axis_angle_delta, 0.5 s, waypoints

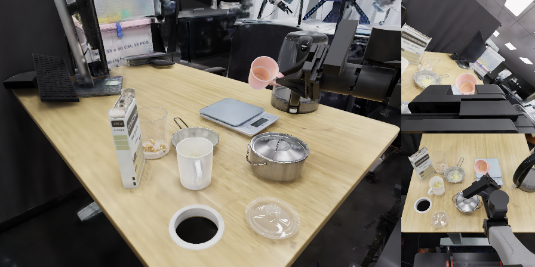R 423 26 170, 97 23 3, 16 -74 65, 11. Camera 131 534 348, 65 -58 -49, -67 -74 -2

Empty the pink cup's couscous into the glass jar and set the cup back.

position: -5.8 -4.7 -3.2; rotation: 0.70 0.57 -0.42 29.1; gripper: 0.0
